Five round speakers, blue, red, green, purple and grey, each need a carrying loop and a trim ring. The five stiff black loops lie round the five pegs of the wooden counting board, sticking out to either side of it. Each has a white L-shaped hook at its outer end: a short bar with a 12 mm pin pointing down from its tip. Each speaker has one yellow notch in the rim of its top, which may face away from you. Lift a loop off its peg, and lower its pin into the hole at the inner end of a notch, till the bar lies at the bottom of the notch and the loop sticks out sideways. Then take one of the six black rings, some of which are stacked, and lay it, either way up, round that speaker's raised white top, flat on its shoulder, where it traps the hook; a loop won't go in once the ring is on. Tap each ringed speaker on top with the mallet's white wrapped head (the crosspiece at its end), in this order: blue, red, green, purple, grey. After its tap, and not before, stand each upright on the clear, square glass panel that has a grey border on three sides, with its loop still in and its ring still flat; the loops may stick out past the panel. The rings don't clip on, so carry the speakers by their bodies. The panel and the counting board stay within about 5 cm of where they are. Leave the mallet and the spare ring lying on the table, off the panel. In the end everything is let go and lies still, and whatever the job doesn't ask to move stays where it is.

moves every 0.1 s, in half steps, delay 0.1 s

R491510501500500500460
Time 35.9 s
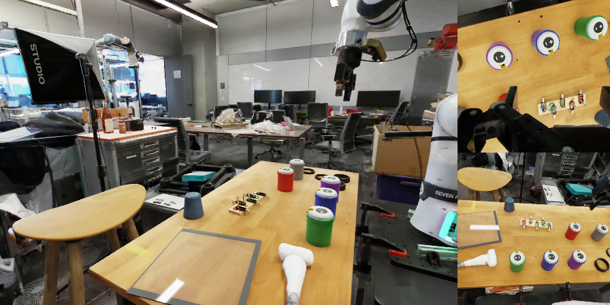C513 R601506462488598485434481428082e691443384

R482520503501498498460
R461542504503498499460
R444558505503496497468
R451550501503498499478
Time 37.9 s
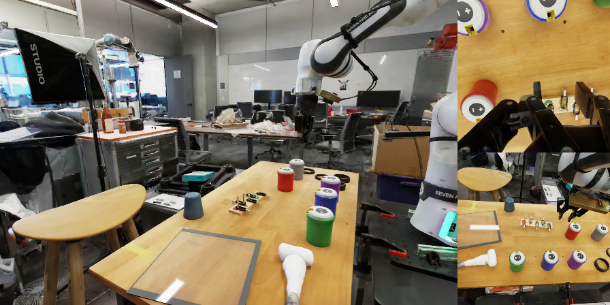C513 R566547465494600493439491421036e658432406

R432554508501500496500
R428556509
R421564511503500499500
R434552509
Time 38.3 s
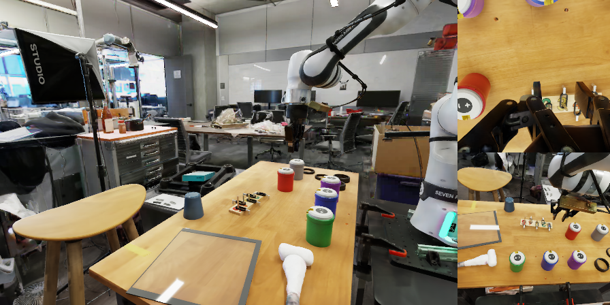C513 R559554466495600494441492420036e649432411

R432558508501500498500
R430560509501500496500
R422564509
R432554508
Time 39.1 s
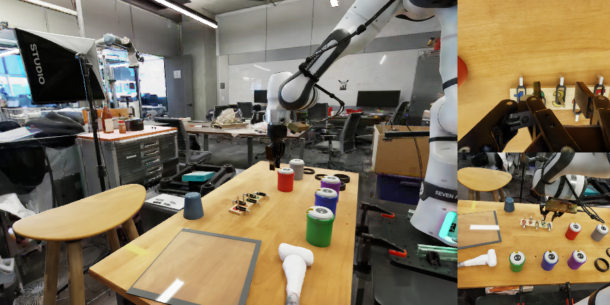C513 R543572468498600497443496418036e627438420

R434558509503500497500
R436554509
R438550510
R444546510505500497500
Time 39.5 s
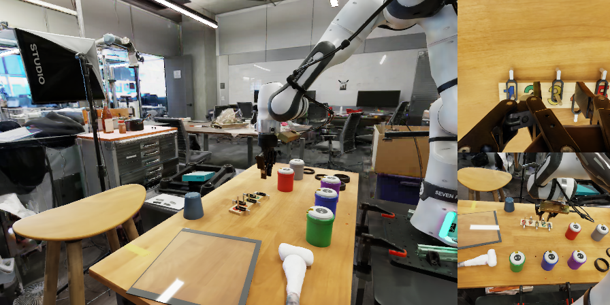C513 R535580468499600497444497417036e618443423

R455536511
R461530511
R467524511
R472520510
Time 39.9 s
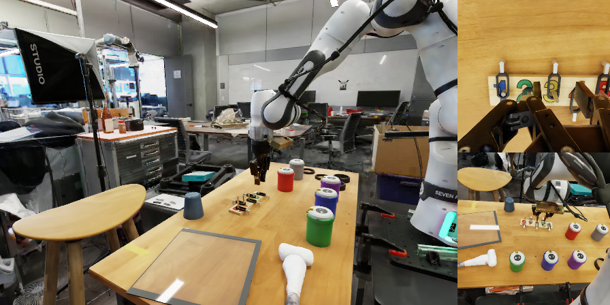C513 R530585468499600498444498417036e612447425

R474518509
R477516507
R477516507503500499500
R477516507
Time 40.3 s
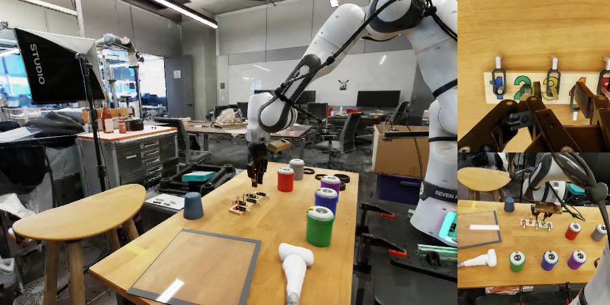C513 R528588469499600498444498417036e609449426

R479512506
R484508505
R488506505
R491502503
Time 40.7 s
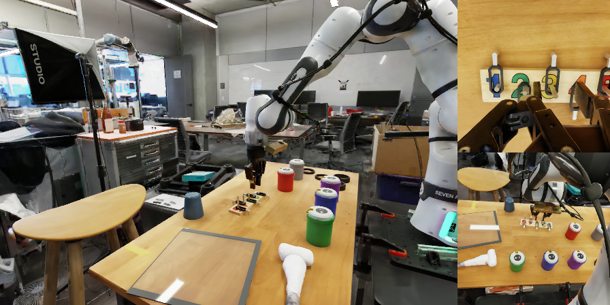C513 R527589469500600498445498417036e608450426

R491502503
R493502502
R496502501
hold
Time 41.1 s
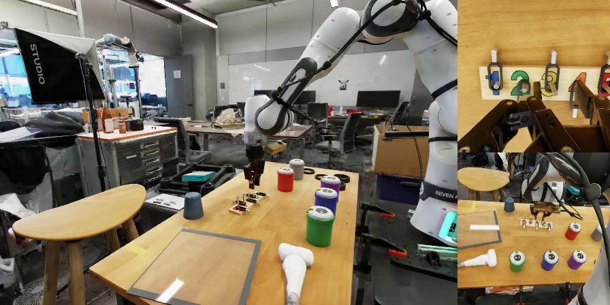C513 R525589470500600499444499417036e607451427

hold
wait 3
R498508499
R497520497501502498500
R497534497
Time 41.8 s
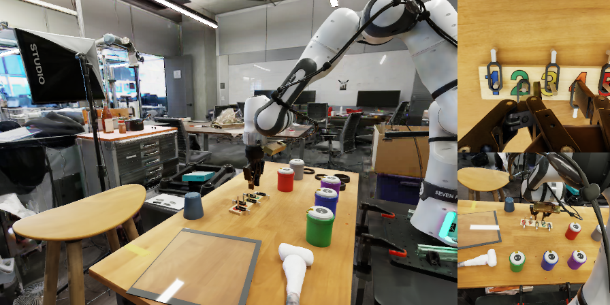C513 R525590470500600499444500417036e606452427

R496548499502504501500
R496552501
R497548501
R497534503
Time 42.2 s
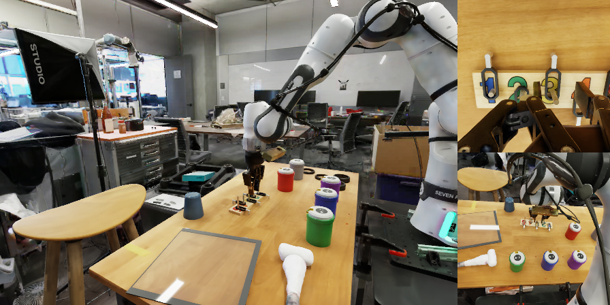C513 R525598469500600500443500418036e603454428

R495524503
R495516503
R496514501
R496514501
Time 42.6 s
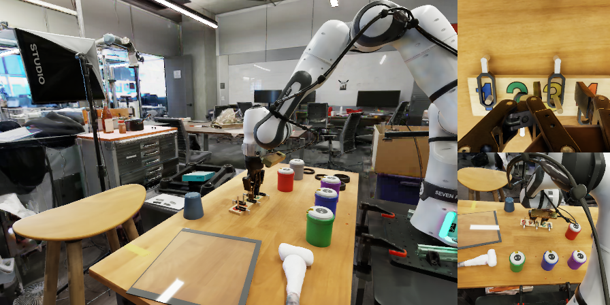C513 R525600469501600500443501418036e601456428

R496516499
R497518501
R497518501
R497518501
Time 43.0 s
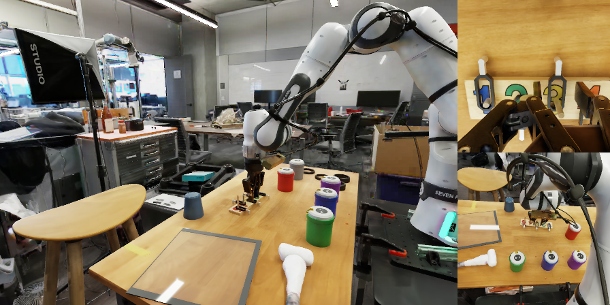C513 R525602469501600500443501418036e600457429

R497514501
R496508501
R496504499
hold
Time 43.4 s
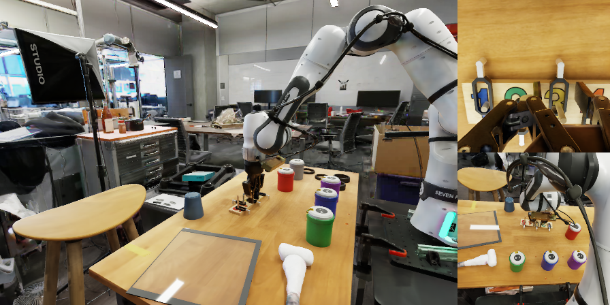C513 R525604469501600501443501418036e599458429

hold
hold
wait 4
R501500498498502499463
R500500500498500499463
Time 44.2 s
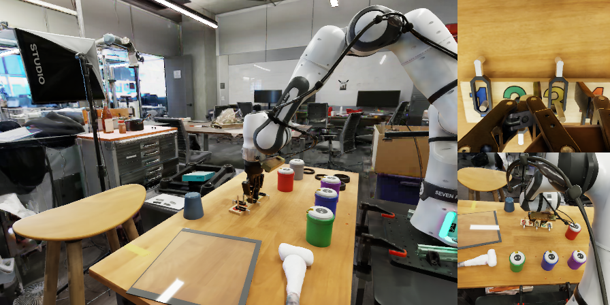C513 R525604469500600501442500418028e599459429

R500500500498500499467
R502498501500500500477
R502500501500500500480
R502500501500500500480
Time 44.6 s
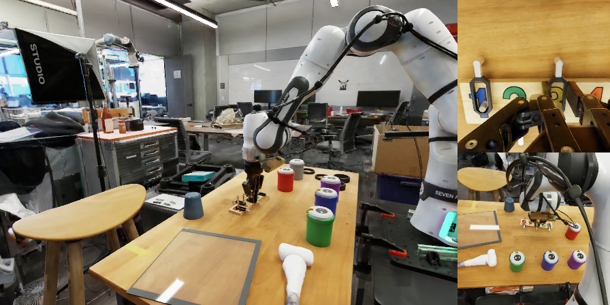C513 R525604469500600500442500419019e599458429

R502500501500500500480
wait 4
R497488503
R494478506
R491452508
R489428509
R496392505
R505366504
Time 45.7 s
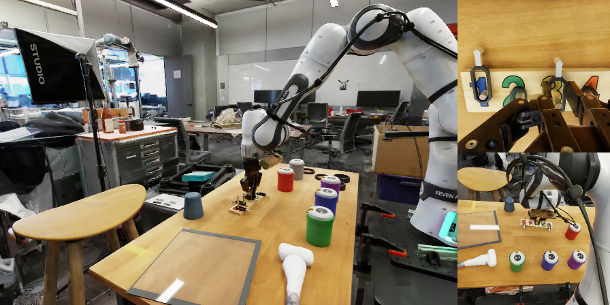C513 R521596470499600500442499419019e603455428

R543366489499494496490
R581378475499490496490
R610414465501488496490
R626442460501486496490
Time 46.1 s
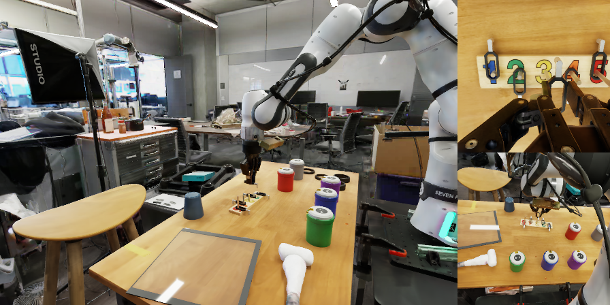C513 R527581468498600499444498417019e612447424

R631462458502486494490
R628470461503486497490
R623470463504486499490
R618470464504486501490
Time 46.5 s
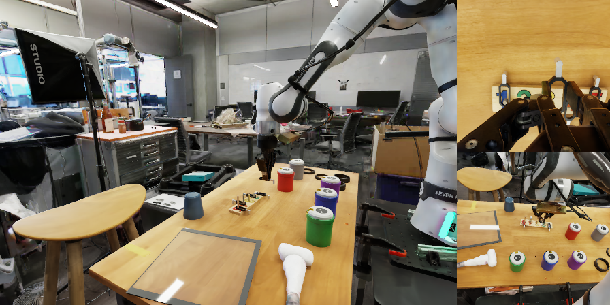C513 R542578462501600498448499415019e623440420

R616468465506486502490
R616468465506486502490
R614468465506486502490
R607472467505486504490
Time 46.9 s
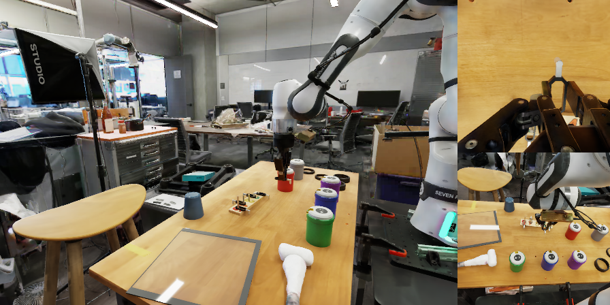C513 R555576457502600498451499413019e633435416

R597476472505488504490
R585480477505488504490
R571482482505490504490
R556484488505492504490
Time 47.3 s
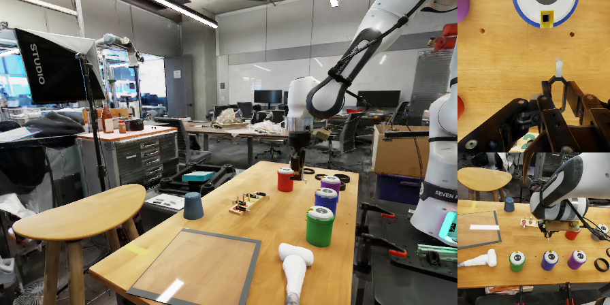C513 R566575453502600498454499411019e642433412

R544492493503492503490
R537498495503492503490
R532504498503494503490
R528506498503494503490
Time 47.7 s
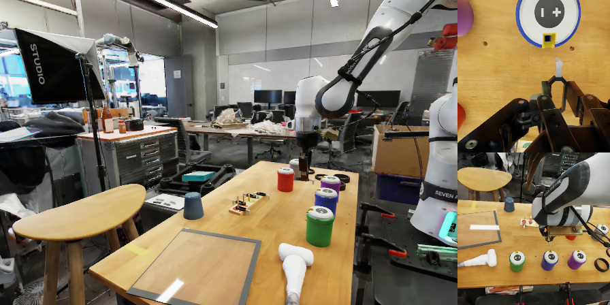C513 R570576451501600498456499410019e646432411

R527506500503494503490
R525504500503494503490
R523502501503496503490
R518498504503496503490
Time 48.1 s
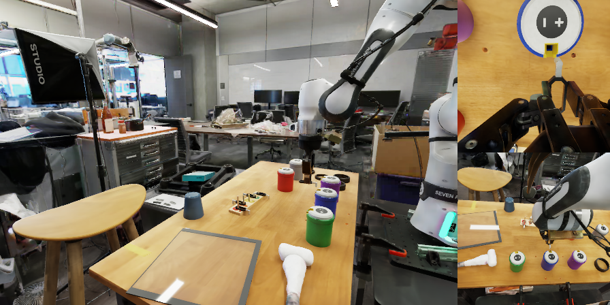C513 R572578450501600498456499410019e646432411

R513494504503496503490
R511492506503496503490
R511492506503496503490
R511492506503496503490
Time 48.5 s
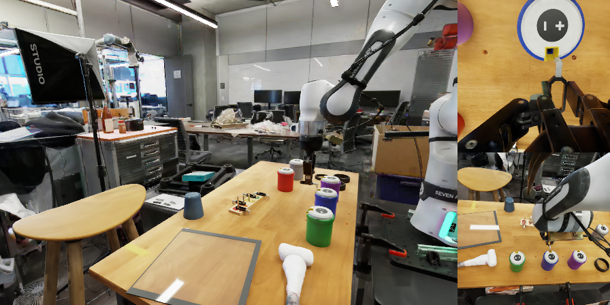C513 R573578451501600498456499410019e647432411

R511492504504496501490
R508492502
R504494499
hold
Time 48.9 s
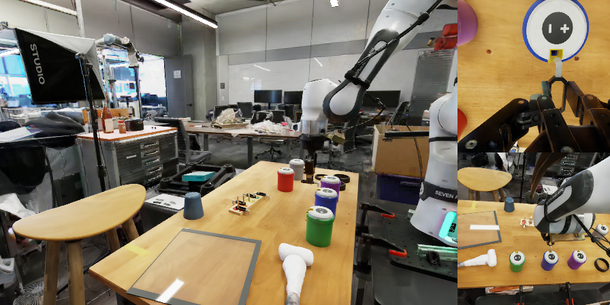C513 R574577451500600500458500409019e648432410

hold
hold
hold
hold
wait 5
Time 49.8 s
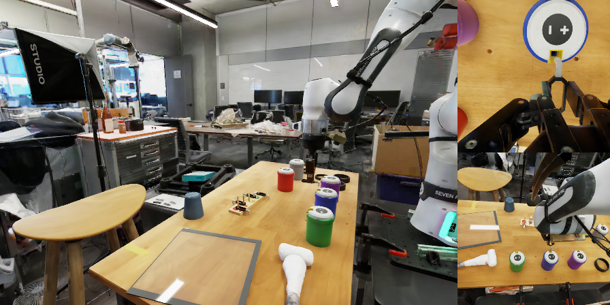C513 R574576451500600500458500409019e649432410

R497506501
R498510499
R496516499
R496520501
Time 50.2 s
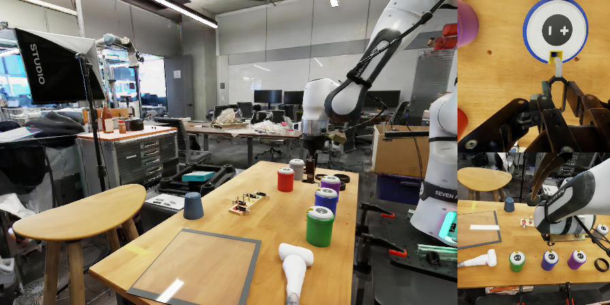C513 R574577451500600500458500409019e648432410

R496522501
R496524501
R496524501
R494524500
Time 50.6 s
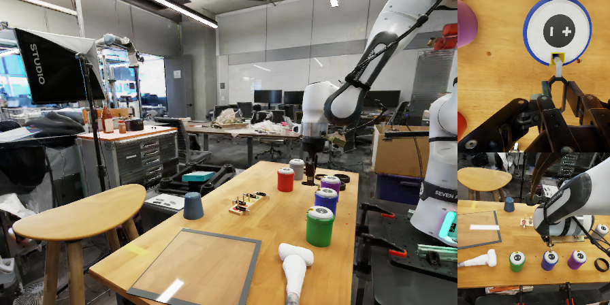C513 R575580451501600500458500409019e646432411

R494522498
R494520498
R494518498
R494518498
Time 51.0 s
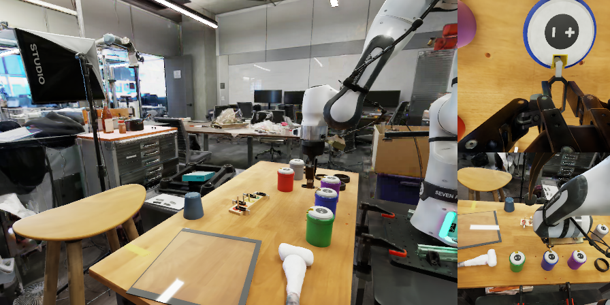C513 R575582451501600500458501409019e643432412

R495518496
R497518497
R497518497
R497518495
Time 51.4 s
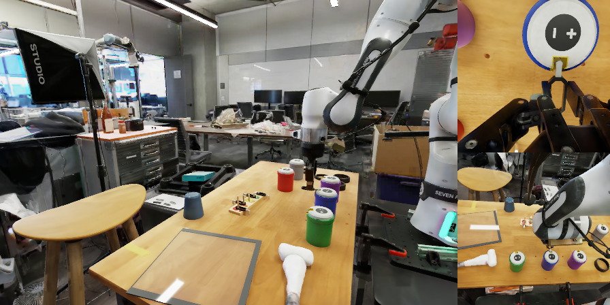C513 R575584451501600501458501409019e641433413

R497518495
R497518495
R497514495
R497510495
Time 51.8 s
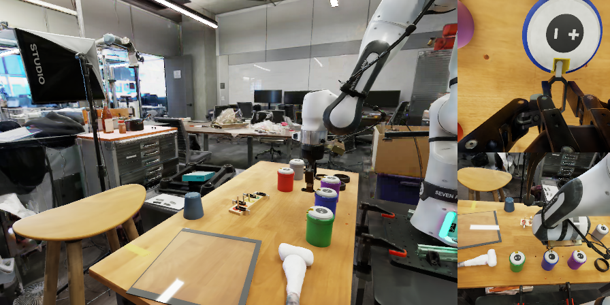C513 R575586451501600501458501409019e640433414

R497508495
R495506494
R495504494
R495504494
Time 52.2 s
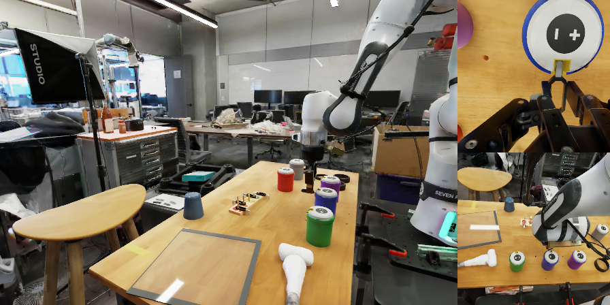C513 R575587451501600501457501410019e639433414

R497502495
R497500495
hold
hold
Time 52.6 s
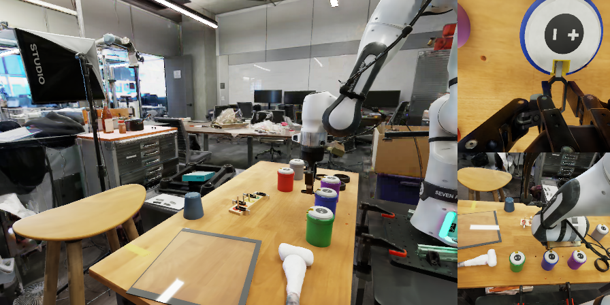C513 R574587451500600500458500409019e638434414

hold
hold
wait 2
R500498500500500500518
R500498500500500500518
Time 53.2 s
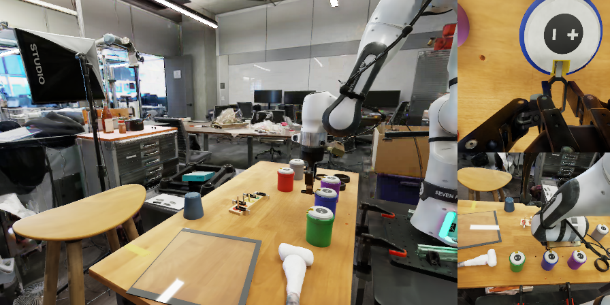C513 R574587451500600500458500409023e638434414

R500498500500500500518
R502498501500500500509
R501498503
R501498503
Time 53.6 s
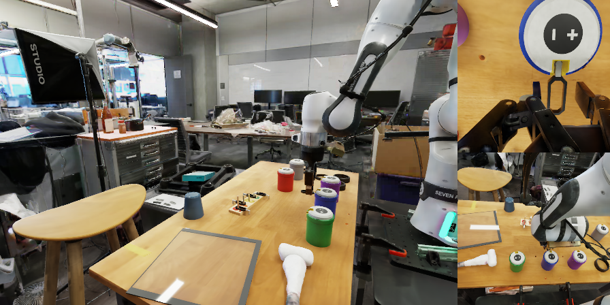C513 R574587450500600500458500409036e639434414

R501498503
R501498503
R502498501
R502498501
R502498501
R502498501
R502498501
R501486503
R499476502
R491452501
R485434501
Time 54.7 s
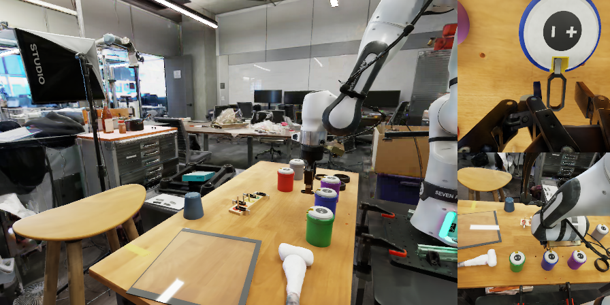C513 R574585451500600500458500409036e640433413

R455444503500504500500
R430462503501506498500
R416484501501508498500
R404506497499510496500
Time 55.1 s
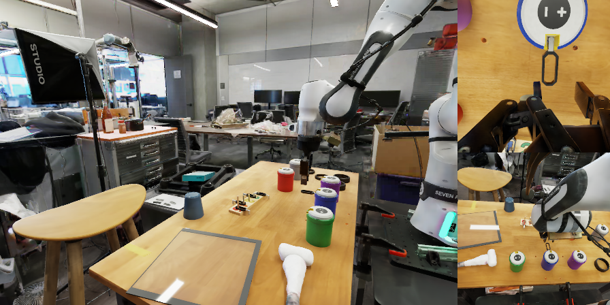C513 R567576452497600501458500409036e643433412

R398522497498510493500
R393534500496512492500
R418534501496510492500
R415536503498510493500
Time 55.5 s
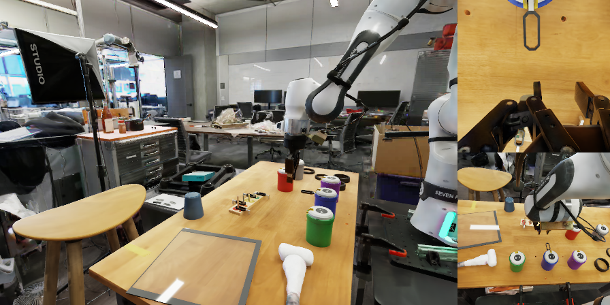C513 R553577452497600501455499411036e634435414

R411536501498510493500
R399534500498512493500
R419530497498510493500
R416534499498510493500
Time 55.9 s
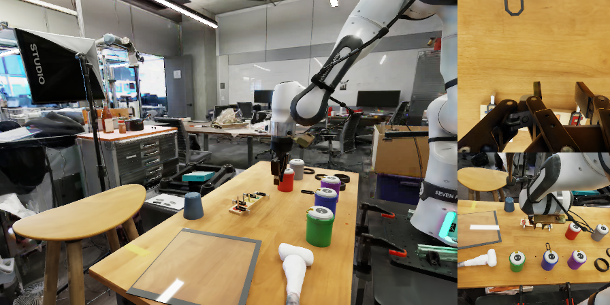C513 R541579452497600501452499412036e625438417

R412536499498510493500
R401536500498512493500
R421534498498510493500
R422536496498510493500
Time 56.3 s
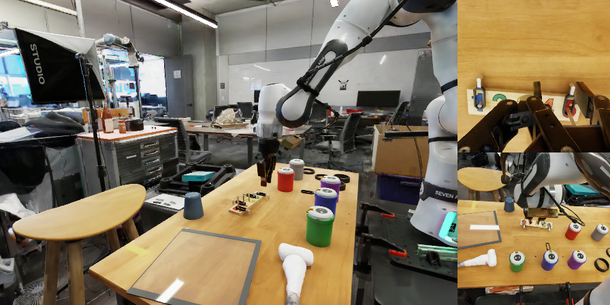C513 R530581453497600501450499414036e618442419

R427538498498510493500
R429536499498510493500
R434536496498510493500
R447534496498508493500
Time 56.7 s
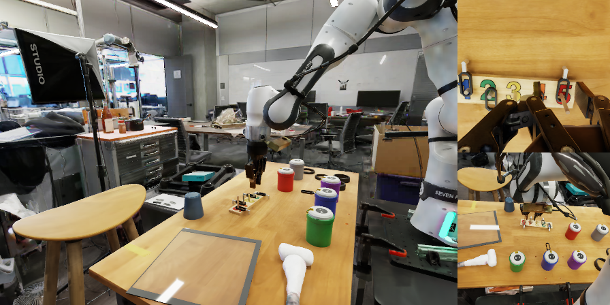C513 R523582454497600501448499415036e612445420

R456536494498508493500
R464536495498508493500
R468534494497508495500
R471534493497506495500
